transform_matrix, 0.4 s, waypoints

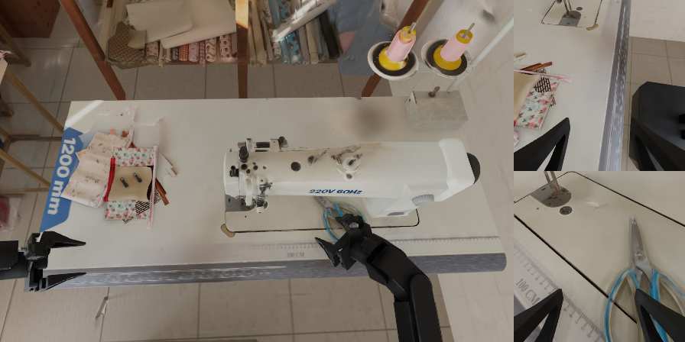R 600 -409 40, 58 53 -62, 66 -75 -2, 74. L 528 156 118, 15 -77 -62, -98 -19 0, 61. Base. Camera 424 -201 827, 40 -3 -92, -2 -100 3
right matrix: 0.475 0.665 0.577 0.600 0.404 -0.747 0.528 -0.409 0.782 -0.018 -0.623 0.040; gripper: 0.074
left matrix: 0.115 -0.982 0.152 0.528 -0.610 -0.191 -0.769 0.156 0.784 -0.004 -0.620 0.118; gripper: 0.061
base: 0.000 0.000 0.000

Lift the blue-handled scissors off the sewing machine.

right matrix: 0.477 0.638 0.604 0.614 0.385 -0.770 0.509 -0.466 0.790 -0.010 -0.613 0.041
left matrix: 0.115 -0.982 0.153 0.528 -0.609 -0.191 -0.770 0.156 0.785 -0.004 -0.620 0.118; gripper: 0.062
